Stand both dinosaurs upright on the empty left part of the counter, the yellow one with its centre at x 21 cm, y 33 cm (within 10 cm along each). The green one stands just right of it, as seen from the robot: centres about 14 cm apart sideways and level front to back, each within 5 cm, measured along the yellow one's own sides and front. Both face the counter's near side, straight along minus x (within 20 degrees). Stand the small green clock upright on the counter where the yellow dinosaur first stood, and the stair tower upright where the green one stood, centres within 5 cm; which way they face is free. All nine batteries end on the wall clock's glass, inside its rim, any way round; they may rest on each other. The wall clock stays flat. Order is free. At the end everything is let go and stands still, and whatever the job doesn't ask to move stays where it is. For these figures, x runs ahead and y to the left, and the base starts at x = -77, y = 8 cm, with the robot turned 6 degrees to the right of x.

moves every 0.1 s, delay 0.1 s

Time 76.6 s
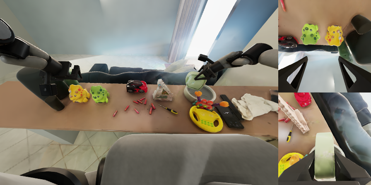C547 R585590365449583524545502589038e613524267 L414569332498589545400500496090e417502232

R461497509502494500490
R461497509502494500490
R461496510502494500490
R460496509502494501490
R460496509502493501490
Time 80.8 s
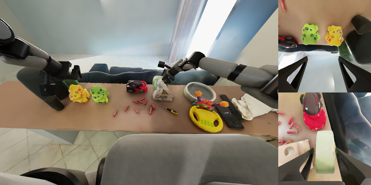C547 R536600373445583513524501597063e598539289 L414569332498589545400500496090e417502232

R503444510500491496466
R492445516499485493466
R481449519500482493478
R468449514501480494500
R467462499501482495500
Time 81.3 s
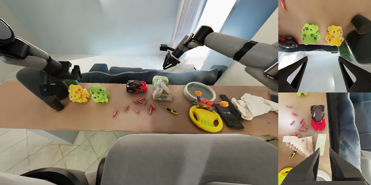C547 R534575379453588499501501600027e592528293 L414569332498589545400500496090e417502232

R470475485501485495500
R477490473501486495500
R483500468501486495500
R488505466501486495500
R493507467501487495500
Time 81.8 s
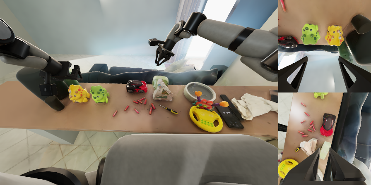C547 R523570367462592491475499597027e589523294 L414569332498589545400500496090e417502232

R493508466501486496500
R492510466501485496500e507489490
R493512467501484496500e506489490
R492511468502484497500
R492512469503484498500
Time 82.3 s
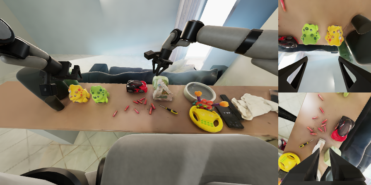C547 R519577350472594482450501586027e592520290 L414569332498589545400500496090e417502232

R494514470503484497500
R496519471502484497500
R495520472503483498500
R494522473503483498500
R495525473502482498500e500500499
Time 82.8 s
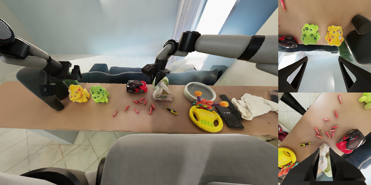C547 R516585336483597482426500568027e594521288 L414569332498589545400500496090e417502232

R495527475502482499500e498502501
R495527477503482499500
R493523481503483500500
R492524482502483500500
R494524483501486500500
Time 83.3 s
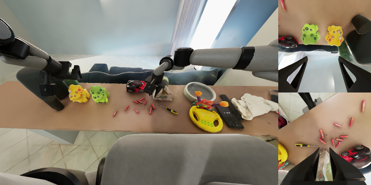C547 R516599327493598482409501542027e594523289 L414569332498589545400500496090e417502232

R494520487501488500500
R495511492500493501500
R494510493500494501500
R496511494501494501500
R497509494500495500500
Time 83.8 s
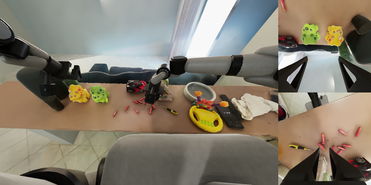C547 R514606323496599484404501528027e593527290 L414569332498589545400500496090e417502232

R497508496499496501500
R498507498500497501500
R498508497500498500500
R497507497
R497508497
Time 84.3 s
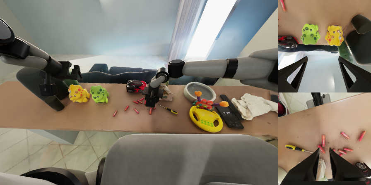C547 R514609322497599484403501524027e592529291 L414569332498589545400500496090e417502232

R498506498
R498505498
R497505498
R498505498
R499503498
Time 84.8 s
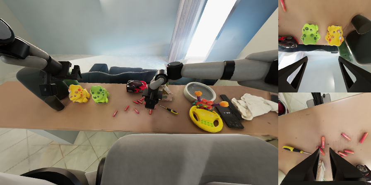C547 R514611322497599483403501523027e591530292 L414569332498589545400500496090e417502232

R498501499
R498501499
R498500499
R498501499
hold
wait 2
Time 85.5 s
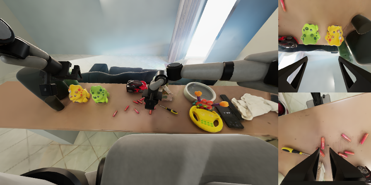C547 R514612321497599483403501523027e591531292 L414569332498589545400500496090e417502232

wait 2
R504506501
R507513501
R507511500
R503509498500500501500
R501509499
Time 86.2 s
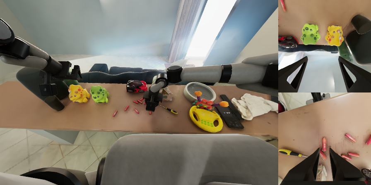C547 R515616322496599484403500524027e592532292 L414569332498589545400500496090e417502232

R501508498
R502507498
R501506500
R501506499
R500506499
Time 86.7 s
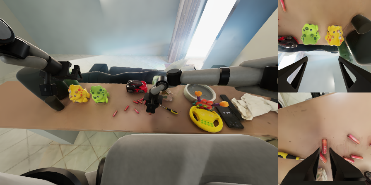C547 R516620321496599484403500524027e592534292 L414569332498589545400500496090e417502232

R499505500
R500504499
R500504498
R500504499
R500502500500500500473
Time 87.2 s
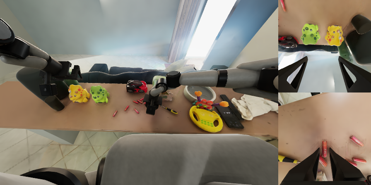C547 R515623321496599484403500524027e591535292 L414569332498589545400500496090e417502232

R500500500500500500473
R500499501500500500485
R500499501500500500488
R500499501500500500488
R500499500500500500488
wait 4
R502489500
R504478500500501499490
R514472501501507499490
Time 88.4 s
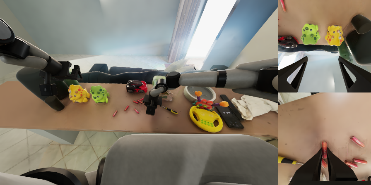C547 R516621321496598483403500524013e593534291 L414569332498589545400500496090e417502232

R524470504502512499490
R533475506502514498490
R534478505502514498490
R532479505503514499490
R532480505503514500490
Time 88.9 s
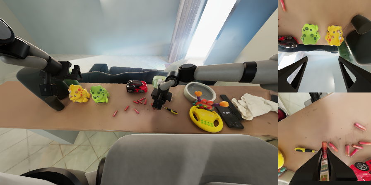C547 R529610323495599488410501544013e600524282 L414569332498589545400500496090e417502232

R534482507502514499490
R534484508501514499490
R533486510501514499490
R533487511502514499490
R532490516502514500490
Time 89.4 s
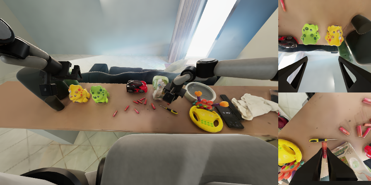C547 R545604327495599491423501564013e605518272 L414569332498589545400500496090e417502232

R532492519501515500490
R532496521501515499490
R530499520500515500490
R529501520500515500490
R530503520500515500490
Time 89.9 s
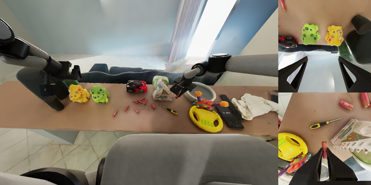C547 R560603338494600495441501581013e607517269 L414569332498589545400500496090e417502232

R529503519500515501490
R529503519499515502490e504509502
R530503518499515501490e504509502
R531505515498515501490
R532504512498515501490
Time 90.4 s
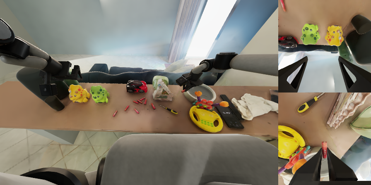C547 R574604349492600498463499593013e608520270 L414569332498589545400500496090e417502232

R532503513498515502490
R531499514499515502490
R532500513499515502490
R530502510499514503490
R530501511499515503490
